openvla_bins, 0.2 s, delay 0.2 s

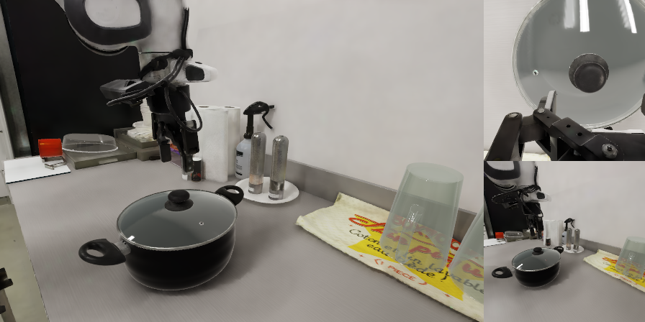R -131 14 518, 0 94 34, -65 -26 71, 84. Camera 387, 4 -95 -31

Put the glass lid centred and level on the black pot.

128 128 128 128 128 128 255
